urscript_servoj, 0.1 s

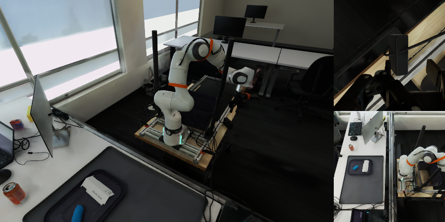R joints 15 -27 134 -116 14 119 -95, 448 -276 141, -28 2 -96, -79 56 24, 55. Camera -782 -523 951, 66 48 -58, 59 -81 0
servoj([0.2568, -0.4698, 2.3321, -2.0310, 0.2510, 2.0823, -1.6612])
rq_move(93)

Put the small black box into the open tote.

servoj([0.2614, -0.4664, 2.3514, -2.0847, 0.2780, 2.1604, -1.6824])
rq_move(92)
